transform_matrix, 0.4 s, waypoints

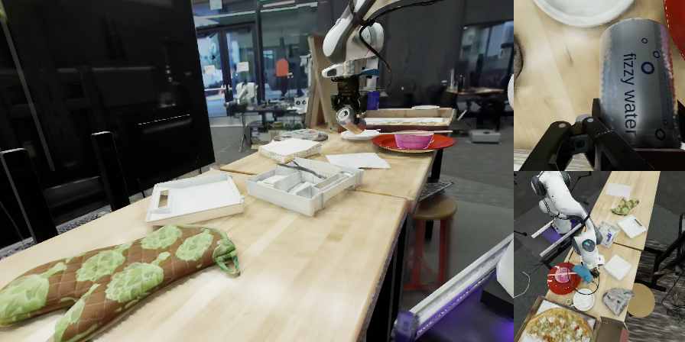R 616 -225 102, 5 -10 -99, -100 -8 -5, 66. Camera -75 581 276, 82 -47 -32, -52 -85 -9
matrix: 0.077 -0.996 0.054 0.616 -0.992 -0.082 -0.098 -0.225 0.102 -0.046 -0.994 0.102; gripper: 0.066

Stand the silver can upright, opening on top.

matrix: -0.180 -0.981 0.074 0.627 -0.912 0.194 0.362 -0.233 -0.370 -0.003 -0.929 0.109; gripper: 0.065
